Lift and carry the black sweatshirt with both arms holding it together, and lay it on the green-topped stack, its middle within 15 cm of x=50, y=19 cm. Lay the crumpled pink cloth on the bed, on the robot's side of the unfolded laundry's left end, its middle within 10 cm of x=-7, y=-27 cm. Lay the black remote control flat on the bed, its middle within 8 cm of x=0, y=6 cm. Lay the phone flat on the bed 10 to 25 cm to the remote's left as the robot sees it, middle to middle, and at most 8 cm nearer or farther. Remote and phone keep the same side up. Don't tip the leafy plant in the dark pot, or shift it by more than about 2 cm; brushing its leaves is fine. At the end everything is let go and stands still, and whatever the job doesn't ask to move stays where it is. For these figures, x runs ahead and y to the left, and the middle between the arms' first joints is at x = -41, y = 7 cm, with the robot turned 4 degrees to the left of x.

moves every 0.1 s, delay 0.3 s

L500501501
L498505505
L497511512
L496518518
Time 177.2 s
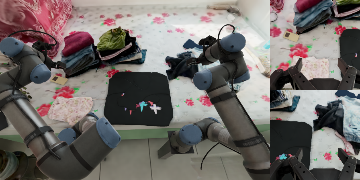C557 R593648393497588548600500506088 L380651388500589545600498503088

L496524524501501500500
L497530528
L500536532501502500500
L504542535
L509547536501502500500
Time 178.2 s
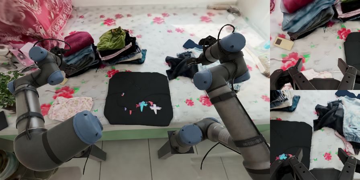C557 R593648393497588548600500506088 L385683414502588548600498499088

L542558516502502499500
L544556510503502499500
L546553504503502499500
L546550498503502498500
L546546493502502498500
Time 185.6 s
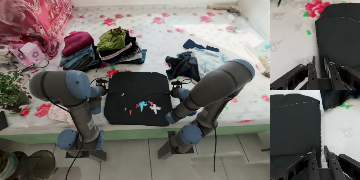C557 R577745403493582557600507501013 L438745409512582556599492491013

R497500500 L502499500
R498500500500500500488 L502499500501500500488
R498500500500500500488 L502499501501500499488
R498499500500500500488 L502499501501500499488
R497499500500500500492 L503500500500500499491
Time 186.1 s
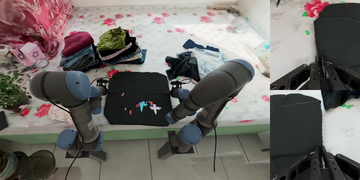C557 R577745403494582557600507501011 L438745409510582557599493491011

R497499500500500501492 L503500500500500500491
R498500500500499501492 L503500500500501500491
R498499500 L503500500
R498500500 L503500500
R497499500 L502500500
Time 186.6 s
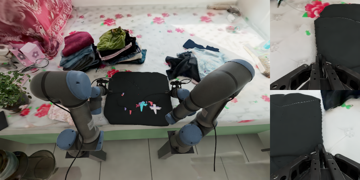C557 R577744403494582557600507500009 L438744409510582557599494492009

R497500500 L502500500
R497499500 L502500500
R497499500 L502500500
R497499500 L502499500
R497499500 L502499500
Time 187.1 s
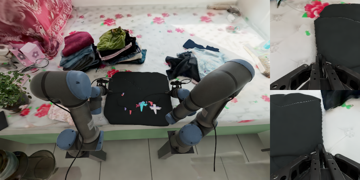C557 R577745403494582557600507501009 L438745409510582557599494491009

R498499500 L503500500
R498499500 L503500500
R499494500 L502494500
R499488500 L501487500
R500483501 L500482500
R500488501 L499488501
R499488501 L500488501
R498487501 L502487501
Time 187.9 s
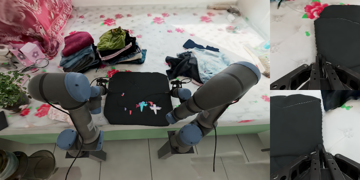C557 R577741403494582557600507501009 L438741409511582557599493491009

R497483501 L502482501
R498483501 L502482501
R498483501 L502482501
R499486501 L501486501
R498486500 L501486501
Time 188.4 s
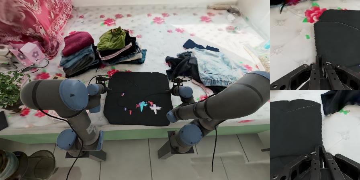C557 R576735403493582557600507501009 L439735408511582557599493491009

R498485500 L501485501
R497483501 L502482502
R498483501 L502482501
R497483501 L502482501
R498482501 L502482501
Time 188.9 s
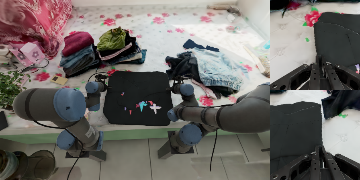C557 R575729403493582557600507501009 L440729408511582557599493491009

R498487501 L501486502
R498486501501500500492 L499485502
R497486501502500500492 L497485501501500500492
R496482501 L496482501502500500492
R496483501502501500492 L496482501
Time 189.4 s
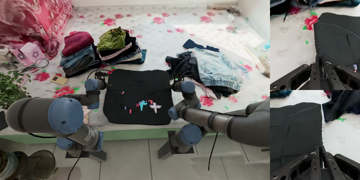C557 R574722403493582557600507501009 L440723408511582556599493491009

R496482501502501500492 L497482502502499500492
R497483501503500500492 L497482502503499500492
R497482501 L496482501
R497483501 L496482501502500500492
R497487501501500500492 L497487501
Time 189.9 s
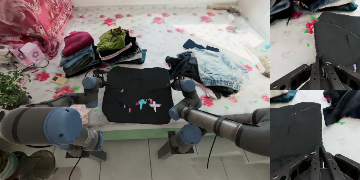C557 R573714403494580560600507501009 L439714409511580559599493491009

R497488501 L497488502502500500492
R496487501502500500492 L496486502
R496483501 L495482502
R496483501502500500492 L495481502502500500492
R496483501 L495482501
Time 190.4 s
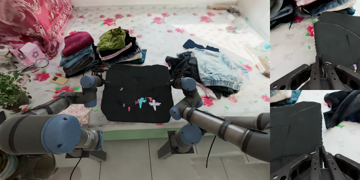C557 R571709404494579561600507502009 L438709409511579561599493491009

R495483501502500500492 L495482501503500500492
R495483501 L495482502
R496483501502500500492 L495482502
R497488501 L496487502
R497488501502500500492 L496487501502500500492
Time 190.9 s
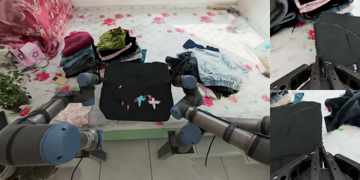C557 R569701404494577563600507502009 L435701409511577563599493490009

R496486501 L496486501
R495482501503500500492 L495482502503500500492
R495483502 L495482502
R495483502 L494482502
R495483502502501500492 L494482502502500500492
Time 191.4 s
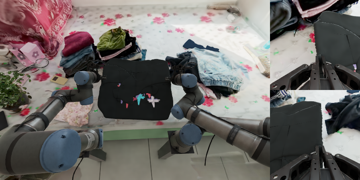C557 R568696404494576565600506502009 L434696410511576564599493490009

R495483501 L495482502
R496483501503500500492 L495483501503500500492
R497487501 L496487501
R497488501 L495488501
R496487501 L495486501501500500492
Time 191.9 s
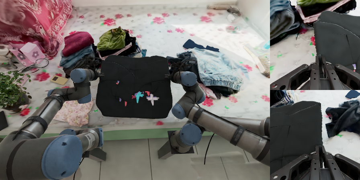C557 R565688405494574567600506502009 L432688410512574566599494490009

R495483501502500501492 L494482502502500500492
R495483501 L495482502
R495483501502500500492 L495482502502500500491
R495483501502501500492 L494482501502500500492
R495483501 L494482501503500500492
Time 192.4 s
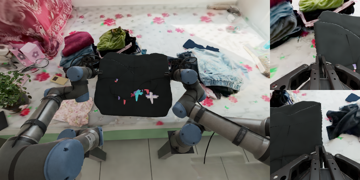C557 R563683405494572569600507502009 L430683411512573567599494490009

R495483501502500500492 L494482501
R497487502 L496487501
R496488501 L495487501
R496487501501500500492 L495486502502500500491
R494483501 L494482502
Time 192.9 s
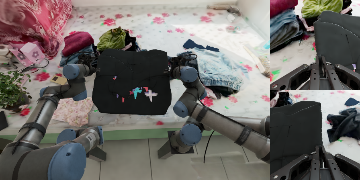C557 R561676406494571570600506502009 L427676411512571569599494489009

R495483501502500500492 L494483502502500500492
R495483501 L494482501502499500491
R495483501502500500492 L494482501
R495483502 L494482501502500500492
R494483502502500500492 L493482502
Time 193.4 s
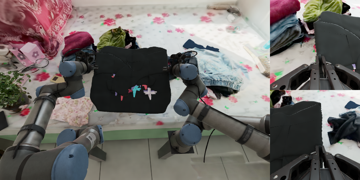C557 R559669406494570572600506503009 L425669412512570571599494490009

R496488501 L495487501
R498494500 L498493501
L500497500
L500498500
L499498500
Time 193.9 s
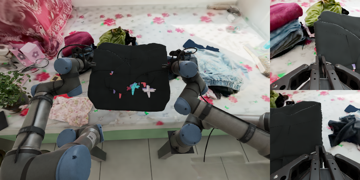C557 R557664407494568573600506503009 L423664412512569572599494489009

L499498500
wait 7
R498497505 L498497505501500500492
R496493509 L496493510
R495491513 L495491513
R495491513 L495491513
R494492513 L495492512
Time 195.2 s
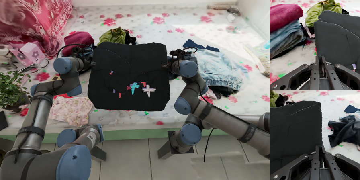C557 R556662409494568573600506503009 L422662414512568572599494489009

R494492513 L494492513
R494492512 L494492513
R495492512 L495493512
R495492512 L495493512
R495493513 L495493512
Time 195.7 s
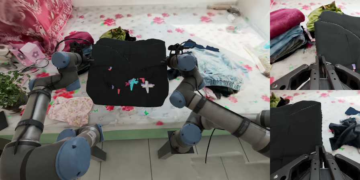C557 R554658414494568573600506503009 L420658420512568572599494489009

R495492513501500500492 L494492514
R494492513 L495493513
R494492513 L495493513
R495492514 L495493513
R495492514 L495492514
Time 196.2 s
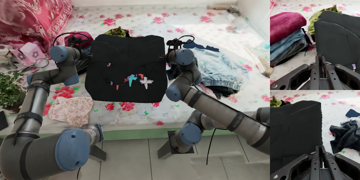C557 R552655420494567574600506503009 L418655426512568572599494489009

R495493513 L495493513
R495493513 L495494513
R495493513 L495494513501500500491
R495493514 L495494514
R495494514 L495493514
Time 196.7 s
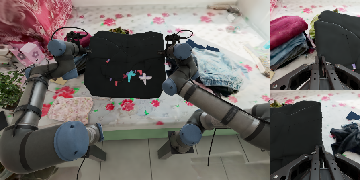C557 R550651426494567574600505503009 L416651431512568572599494489009

R495494514 L495493514
R495493514 L495493514
R495493514 L495494514
R495493513 L495494514
R495494513 L495495513
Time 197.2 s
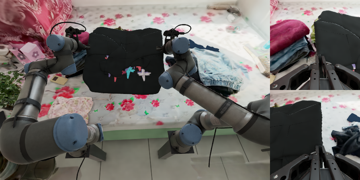C557 R548648432494567574600505503009 L414648438512567573599494489009

R495494514 L495495514
R496495515 L495495515
R496495515501500500492 L496495515
R496495515 L496495514
R495494515 L496495514
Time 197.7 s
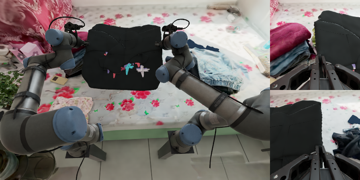C557 R546645439494567574600505503009 L412645444512567573599494489009

R495494515 L496495515
R496495514 L496496514
R496496514 L496496514
R496496515 L496496514
R496496516 L496496516
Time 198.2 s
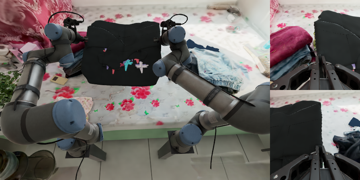C557 R544642446494567574600505503009 L410642451512567573599494489009

R496496516 L497497516
R496495515 L497497516
R496496515 L496497515
R497496515 L496497515
R497497515 L497497514
